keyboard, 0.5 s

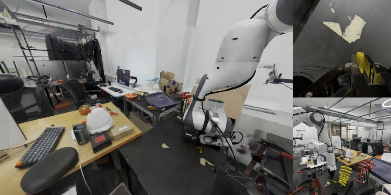R 351 520 429, 1 100 0, -98 1 20, 13. Camera 565, 0 36 93, 100 -1 0

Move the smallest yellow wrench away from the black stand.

> x13
